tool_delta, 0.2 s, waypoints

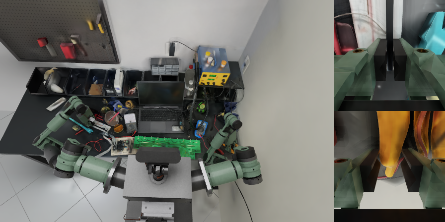R 494 1269 411, 29 90 -33, 75 -1 66, 25. L -546 1267 604, 0 100 0, -40 0 -92, 7. Camera 1294, 2 87 50, 100 -2 0

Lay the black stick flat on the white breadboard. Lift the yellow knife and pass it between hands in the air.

R500500500500500500475 L500500503500500500493
